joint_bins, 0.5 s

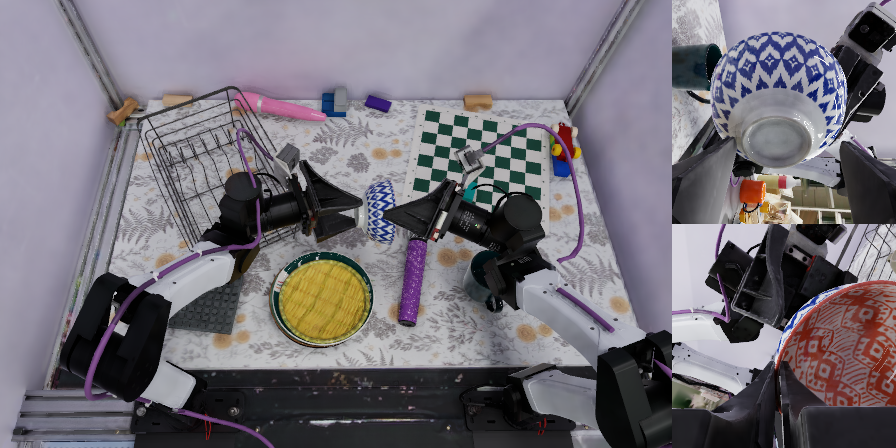R joints 19 70 34 45 -46 61, 265 -58 283, 41 91 11, 57 -16 -81, 5. L joints -26 85 43 38 45 -84, 290 8 248, 33 -94 -4, -6 -7 100, 71. Camera -161 46 979, 50 -1 -87, -1 -100 1

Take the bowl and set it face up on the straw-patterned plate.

160 124 146 56 148 65 0 142 105 148 40 132 205 225
